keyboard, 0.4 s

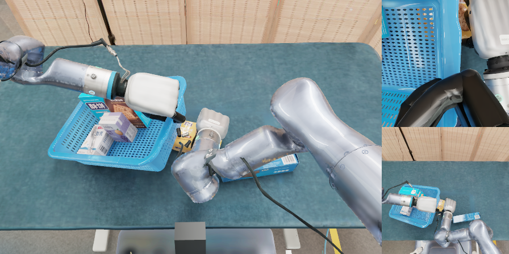R 9 654 417, -55 82 15, 27 1 96, 68, tips -23 85 127, -34 141 136, -34 78 86, -46 79 69, -62 78 62. L -57 506 370, 15 98 -13, 94 -18 -29, 7, tips 15 99 104, 38 113 129, 37 79 83, 48 81 66, 63 82 57. Camera 694, -1 82 57, 100 1 0

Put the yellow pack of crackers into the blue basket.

R> d78 r23 w9 x13 L> x7
